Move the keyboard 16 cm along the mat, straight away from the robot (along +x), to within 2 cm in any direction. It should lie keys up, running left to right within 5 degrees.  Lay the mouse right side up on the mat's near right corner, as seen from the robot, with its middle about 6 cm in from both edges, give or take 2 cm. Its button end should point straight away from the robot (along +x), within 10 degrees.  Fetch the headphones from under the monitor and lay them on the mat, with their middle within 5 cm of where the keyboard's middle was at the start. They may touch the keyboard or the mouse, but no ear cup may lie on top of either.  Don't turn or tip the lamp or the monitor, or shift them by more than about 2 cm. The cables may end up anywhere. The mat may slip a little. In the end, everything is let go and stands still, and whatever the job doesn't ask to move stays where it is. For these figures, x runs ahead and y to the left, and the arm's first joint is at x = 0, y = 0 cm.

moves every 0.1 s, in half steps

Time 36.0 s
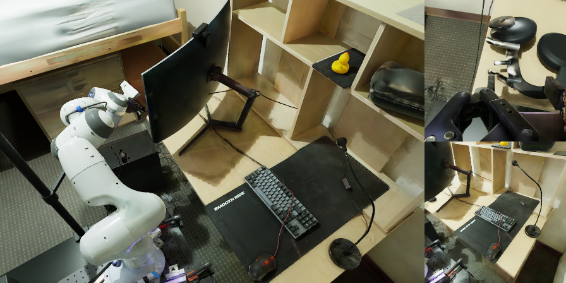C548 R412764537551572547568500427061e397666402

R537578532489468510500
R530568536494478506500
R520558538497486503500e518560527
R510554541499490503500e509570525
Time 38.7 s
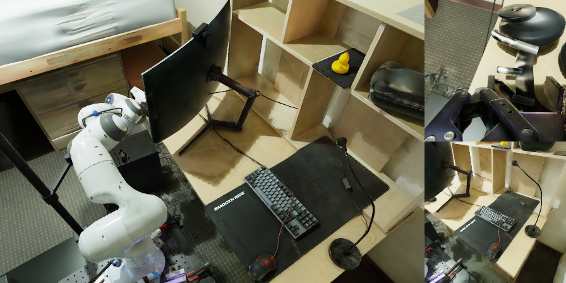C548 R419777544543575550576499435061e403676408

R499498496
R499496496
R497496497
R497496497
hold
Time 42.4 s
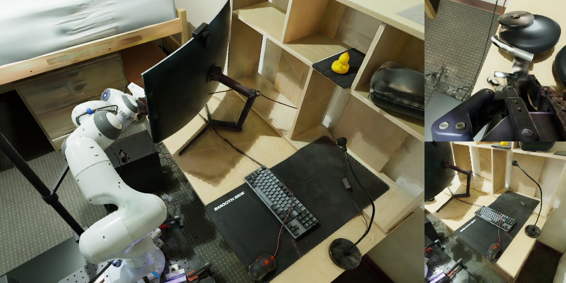C548 R417770543543575550577499436022e400672406

R494462502
R493460505
R495462504
R494472502
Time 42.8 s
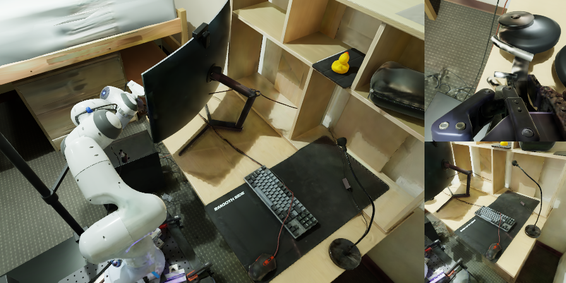C548 R416766543543575550576500435022e400670406

R497486499
hold
R499508498
R500510500
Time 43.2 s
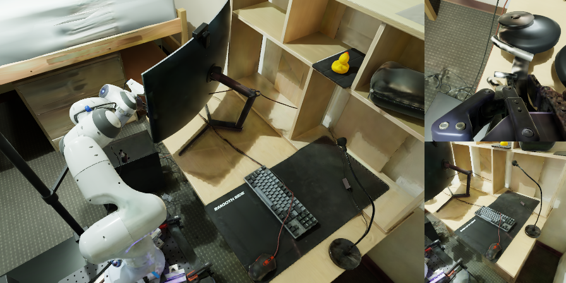C548 R416764543543575550576500435022e400668405

R499506503
R500502506
R500500506
R500500506
R500500506
R500500506
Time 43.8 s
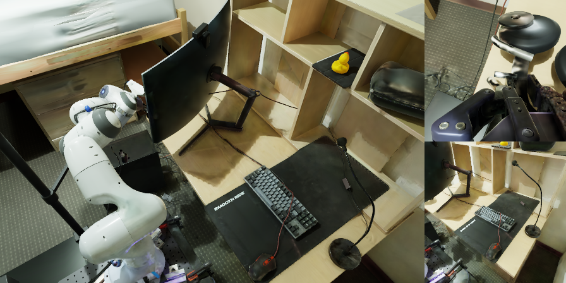C548 R416765542543576549576499435022e400668405

R500500506
R500500506
R500500506
R500500506
R500500506
R500500506
R500502506
R499502504
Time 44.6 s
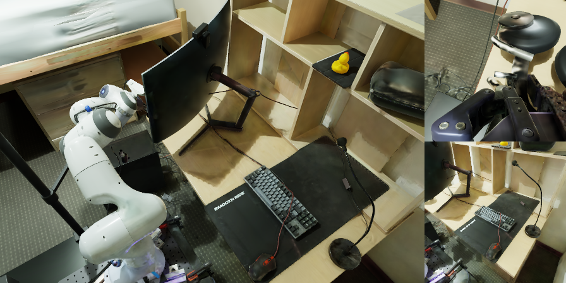C548 R416765543543575550576499435022e400668405

R499504503
R499504503
R499504503
hold
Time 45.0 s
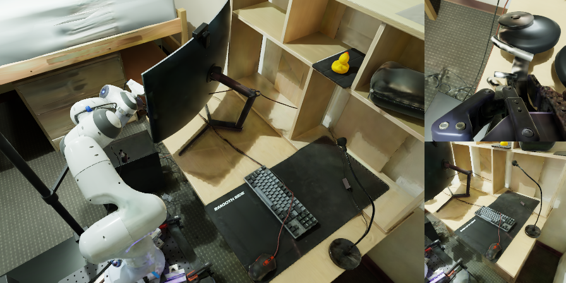C548 R416765543543575550576499435022e401669405

hold
hold
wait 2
R490470491500502506490
R482440485501504510490
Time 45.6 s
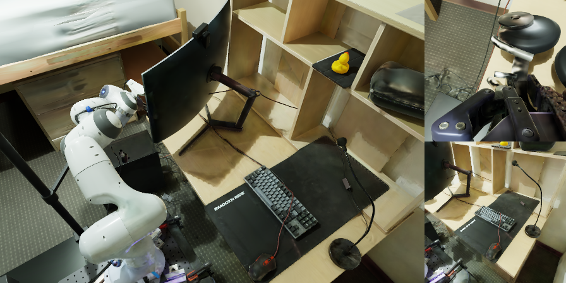C548 R416765544543575550576500435022e401669405

R476394462499510526490
R473358435498516541490
R470338398491526554490
R468334367485530560490e539306395
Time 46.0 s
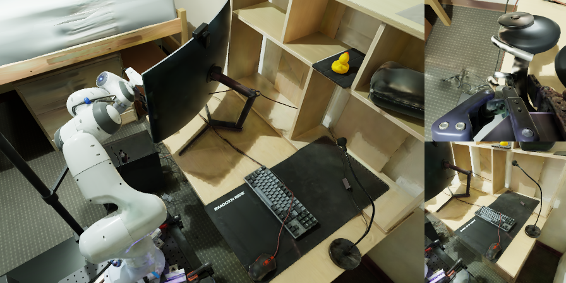C548 R412745543534579551569516430022e404655400

R458342339481536560490e538314378
R447354321476536557490
R435368309473540550490
R431378306474544545490
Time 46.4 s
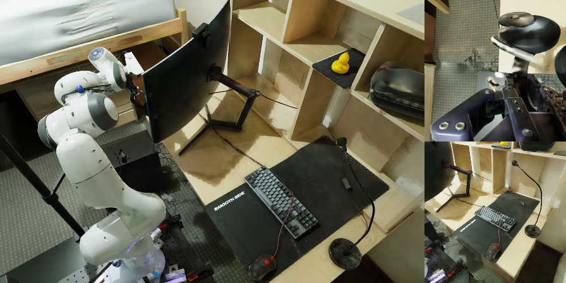C548 R406720527521589542549527417022e409634386

R429386306473546537490
R429392306473548533490
R436396306474550528490
R443396308474550522490
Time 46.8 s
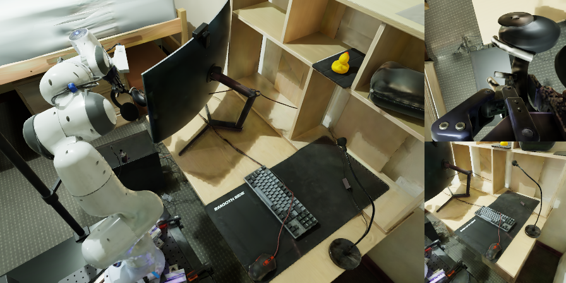C548 R396702508516594531526526407022e413622373

R456400303474550518490e573436394
R466402302475548513490
R486410297476546511490
R501418294478544510490
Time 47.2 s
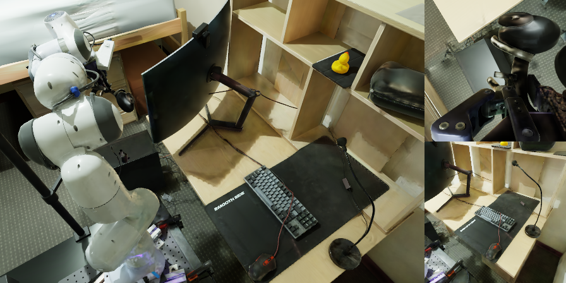C548 R390682482517597518496519402022e424614359

R537434294482538509490
R566448292484532510490
R596470298486524509490
R617490304487518511490e735524404
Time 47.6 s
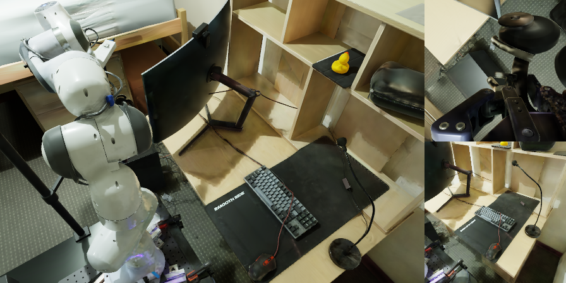C548 R401669460518598511476516404022e445611347

R635514317487514511490e731546403
R643532328488510513490
R646554342486508514490
R645566353485508512490
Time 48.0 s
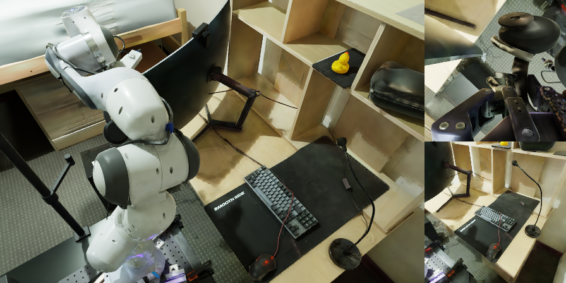C548 R425668442515599506465511407022e471617334

R646584368481510511490
R642596380477514508490e612584414
R637610394471518508490e586572431
R630622405467520508490
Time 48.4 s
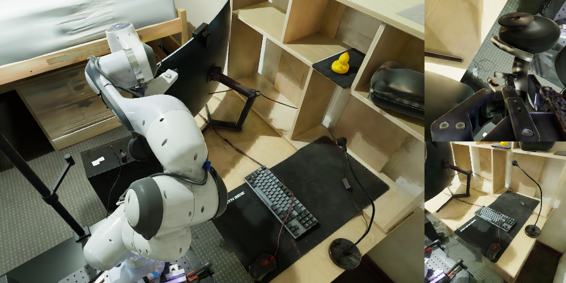C548 R448676430512599498454504411022e485625322

R623632416462524507490
R621636423459526504490
R617638429455528499490
R615638434454528495490
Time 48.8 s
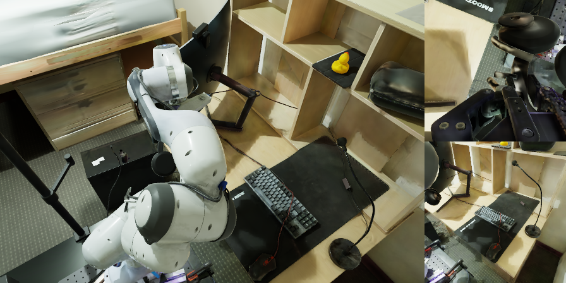C548 R472693421507598482439490422022e489630317

R615634436452528489490
R618630439450530486490
R623622440453528481490
R627614445457528475490
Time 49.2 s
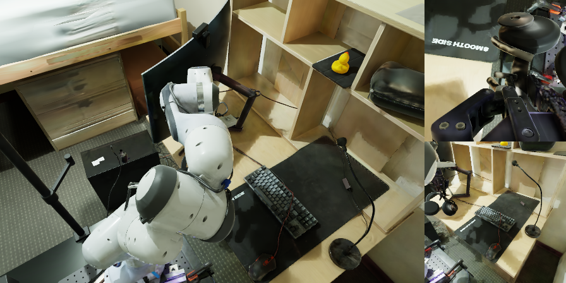C548 R497714412505592461423479440022e488628322

R627604446460524472490
R629598444463522468490
R629594439467518467490
R628594436471516466490
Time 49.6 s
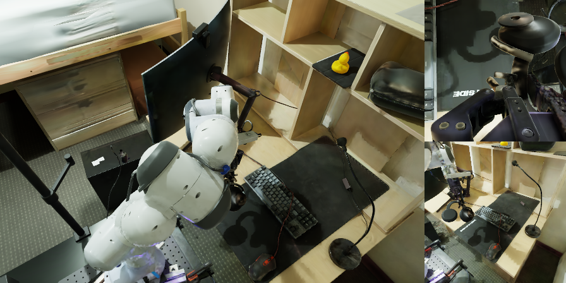C548 R521729404512585448411486456022e487626332

R619602435475514466490
R611612435479512469490
R582626445483508476490
R557636458486504484490
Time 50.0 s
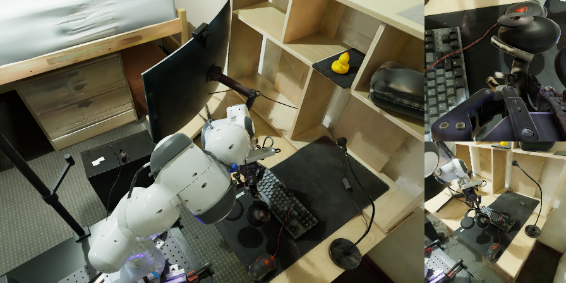C548 R544743394523577441406501465022e492630338

R516632479490500495490e557556541
R489626493492496503490e551556541
R469590502494494506490
R462556505492494507490
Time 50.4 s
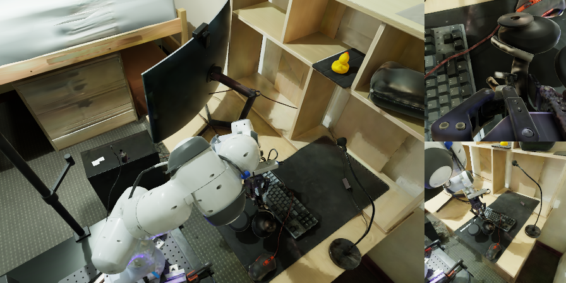C548 R549758391524576440406504467022e498636341

R460532506492494507490
R461522503492492507490
R460522499492492507490
R458522496490492508490
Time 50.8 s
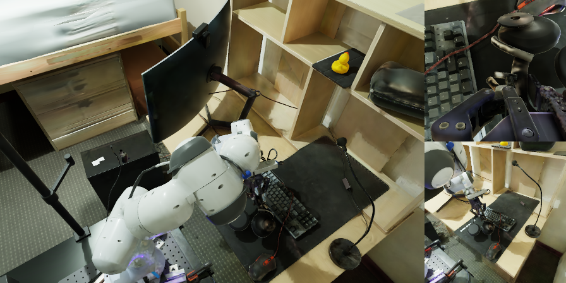C548 R550758392525576440406505467022e499637341

R460522495490492508490
R468516492492494507490
R480506492495498504490
R493498492
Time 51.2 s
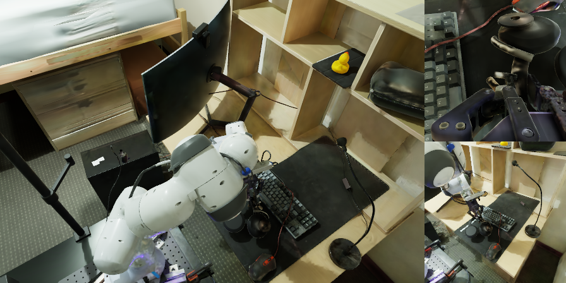C548 R544762392525575439407501464022e499638344

R500494494
R501494496
R501496497
R501496497
R502496499
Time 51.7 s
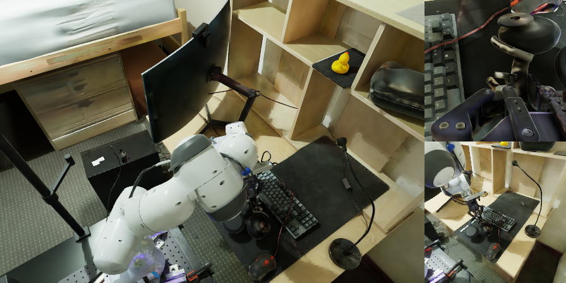C548 R544762392524574438407501464022e499638344

R502496499
R501496502
R501496502
R501496502
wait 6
R500522500
R503544501
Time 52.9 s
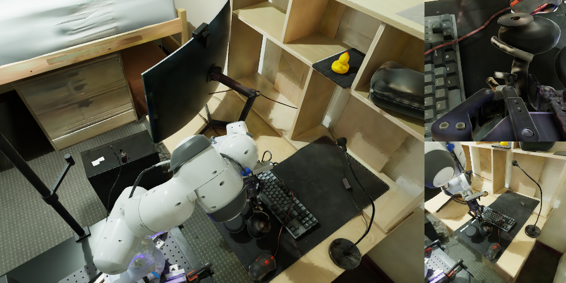C548 R545761392524575438406501465022e500638343

R503560501
R502576506
R502576512
R503570516
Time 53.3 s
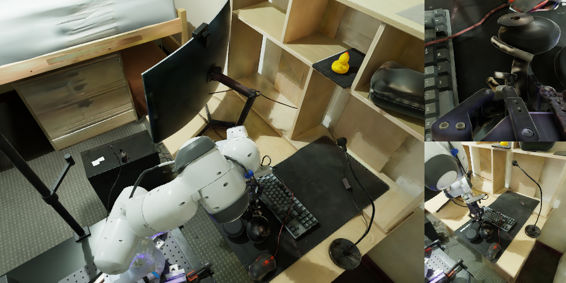C548 R544767390523574437407498464022e502640344

R507556519
R507546519
R509538518505500496490
R507532519504500494490
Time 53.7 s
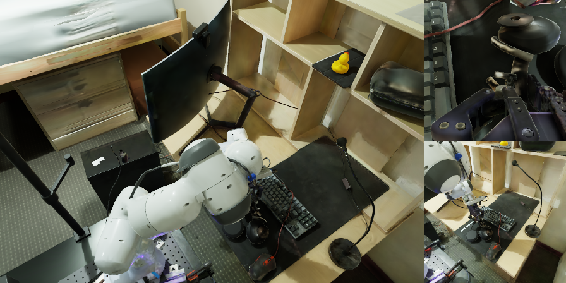C548 R544770390522574437407498464022e503643344

R506530517504500494490
R506528517504500494490
R506528517502500495490
R506528517502500495490
R505526513
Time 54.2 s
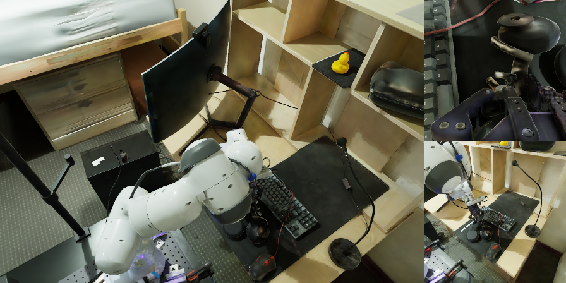C548 R545772391524574437407499464022e504644345

R501520510
R502512506
R501510504
R501510504
R501510504
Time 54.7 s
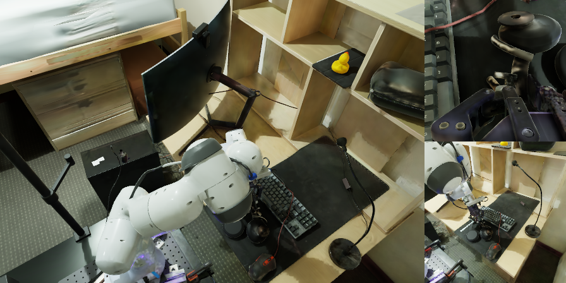C548 R545772391524574437407500464022e505644346

R501510504504502499540
R501508504504502499540
R501506504504502501540
R500502500501500502531
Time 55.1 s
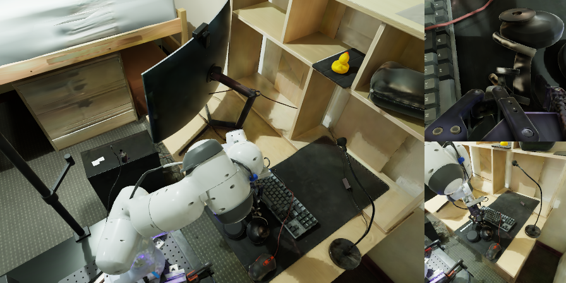C548 R545774392524575438406501465044e505645346

R499496498501500502522
R499492496501500502514
R493476505499500503505
R488462515
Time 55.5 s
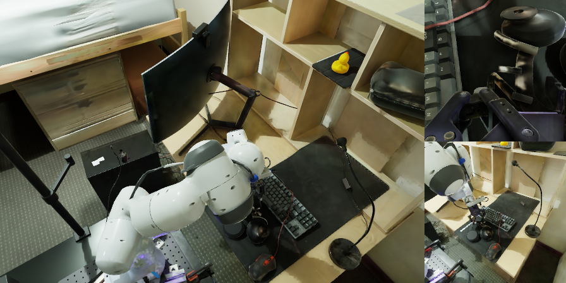C548 R546774393524575438406501465062e505646346

R483442525
R477424531
R474400528
R473384526494498502500
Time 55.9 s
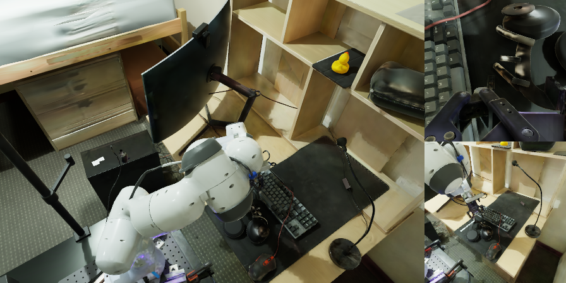C548 R544768400524576440406502466062e504644347

R475366519492496503500
R477356514492496503500e423414510
R480368503492496503500e424418508
R483382495491496503500
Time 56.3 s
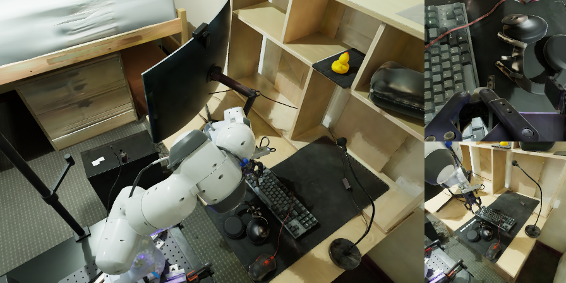C548 R542754406524577441406503466062e499638348

R484414484491496503500
R484444480491498503500
R483464476491498505500
R482474474492498507500
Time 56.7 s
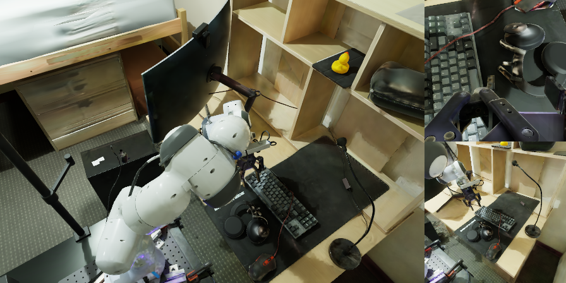C548 R543746407526576440406504465062e494633349

R483476476492498507500
R483476476492498507500
R486478479493498505500
R490482484
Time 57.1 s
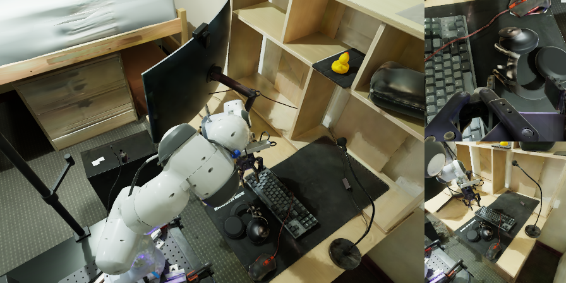C548 R541744405523575438406501465062e493632349

R494488489
R495494493
R499500496
hold
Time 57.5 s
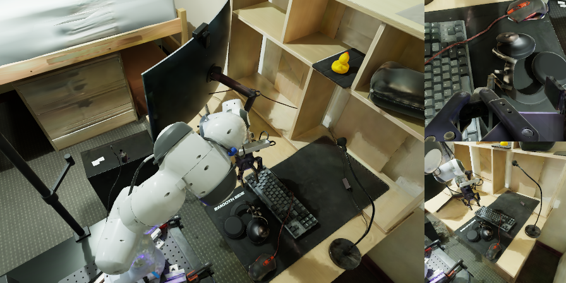C548 R540743403524574438407500464062e492630349

R501506502
R501504504
R501504504
R502504506
R502504506
R502504506
R502504506
R502504506
R502504506
R502504506
R501504504
R501504504
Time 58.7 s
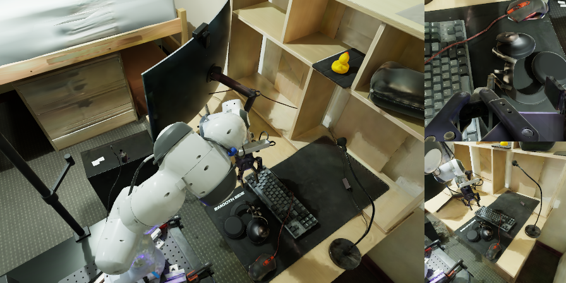C548 R540743403524574438407500464062e492630348

R501504504
R501504502
hold
hold
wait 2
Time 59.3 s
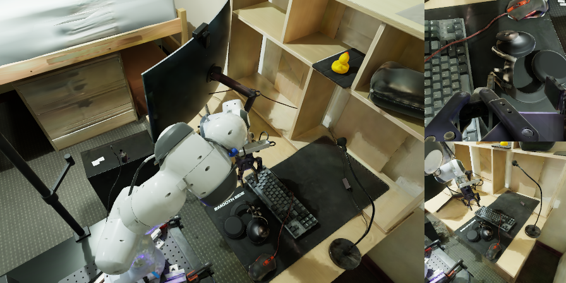C548 R540743404524575438407500464062e492631348

hold
hold
hold
hold
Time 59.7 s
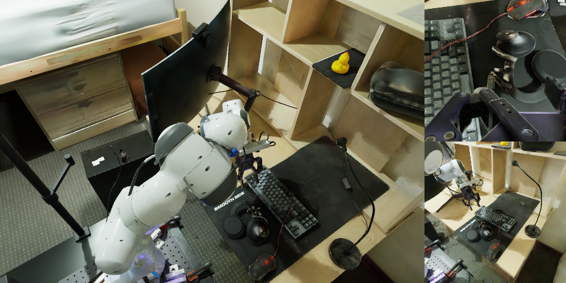C548 R540743404524575438407500464062e492631348

hold
hold
hold
hold
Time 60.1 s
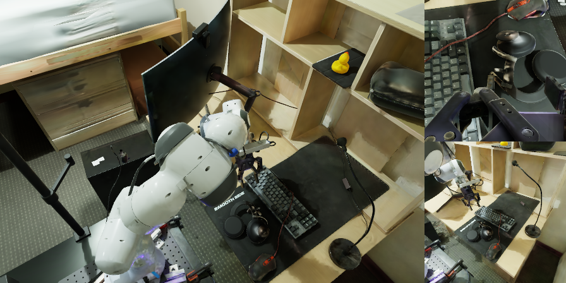C548 R540743404524575438407500464062e492631348

done
